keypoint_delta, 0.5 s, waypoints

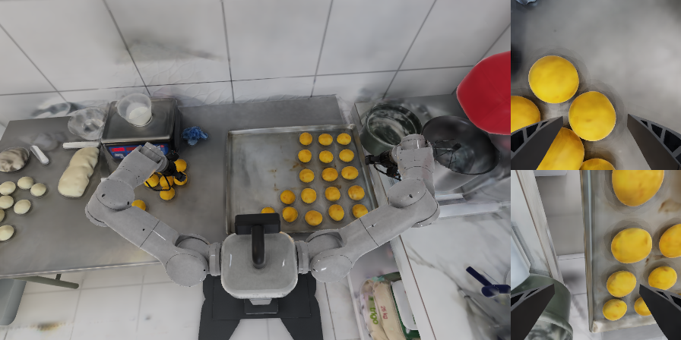R 521 1066 629, -15 93 33, -99 -15 -4, 89. L -401 1134 612, 16 96 22, 81 0 -59, 81. Camera 1200, -2 87 49, 100 2 0

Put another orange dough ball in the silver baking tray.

R500500500505501500496500499 L498548501504501497497501503
